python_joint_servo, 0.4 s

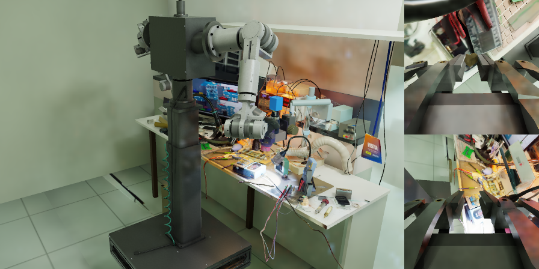R joints 69 -88 -102 -111 30 48 -69, 297 -123 228, 39 59 -71, 92 -15 37, 29. L joints 67 31 4 -94 -25 21 -52, 385 531 65, 9 -15 -98, -62 -78 6, 23. Torso joints 176. Base. Camera -894 -1448 907, 56 76 -34, 81 -59 0
right.servo_j([1.205, -1.539, -1.787, -1.946, 0.520, 0.835, -1.207])
right.gripper.move(0.029)
left.servo_j([1.161, 0.542, 0.065, -1.634, -0.437, 0.370, -0.914])
left.gripper.move(0.023)
torso.move(0.176)
base.move(0.000, 0.000, 0.000)

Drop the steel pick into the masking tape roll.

right.gripper.move(0.030)
left.servo_j([1.203, 0.511, 0.041, -1.577, -0.432, 0.254, -0.921])
left.gripper.move(0.020)
